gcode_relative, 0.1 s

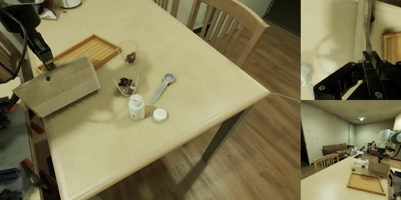R 299 34 178, 1 -3 -100, -24 97 -3, 9. Camera 354 -435 502, 30 53 -79, 86 -50 -1

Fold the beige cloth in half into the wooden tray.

G91 G1 X10.9 Y19.8 Z-0.3 A-0.1 B0.0 C1.0 S0.0
